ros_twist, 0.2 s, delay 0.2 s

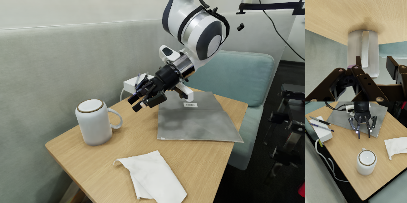R 611 176 95, 49 70 -52, -82 57 -1, 45. Camera 350 491 353, 44 -73 -52, -86 -51 0

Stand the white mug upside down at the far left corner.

twist: {linear: {x: 0.004, y: 0.000, z: -0.001}, angular: {x: 0.00, y: 0.00, z: 0.00}}
gripper: {position: 0.045}
